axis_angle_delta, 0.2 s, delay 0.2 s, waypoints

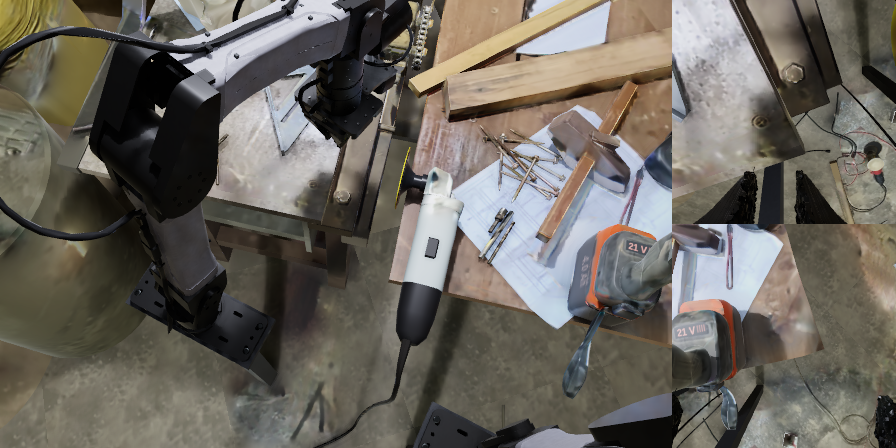R 273 -394 302, 44 2 -90, -1 -100 -2, 94. L 298 157 116, -4 1 -100, -19 -98 0, 22. Camera -70 -31 801, 33 17 -93, 46 -89 0

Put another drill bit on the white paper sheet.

right position: 0.0 0.0 0.0
left position: -0.4 3.5 -0.3; rotation: 0.13 -0.75 0.65 3.1; gripper: 2.3
